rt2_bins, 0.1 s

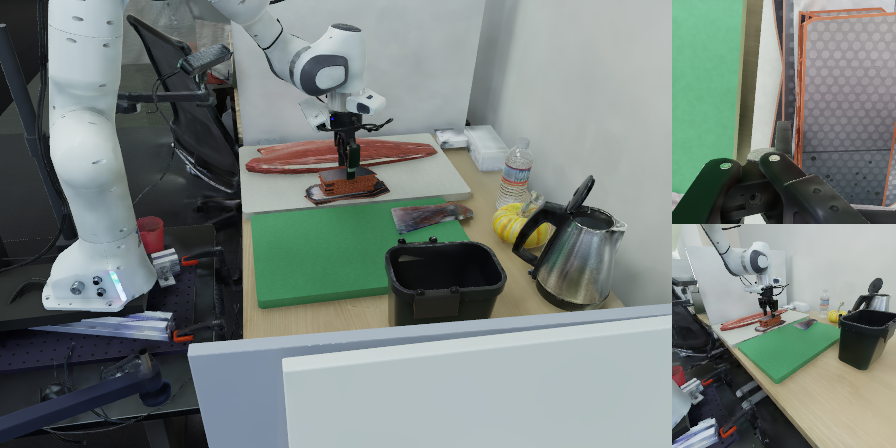R 522 201 86, 0 0 -100, -9 100 0, 66. Camera 285 -944 741, 15 81 -57, 98 -18 0

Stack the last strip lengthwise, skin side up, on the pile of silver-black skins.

0 129 127 130 128 128 128 63
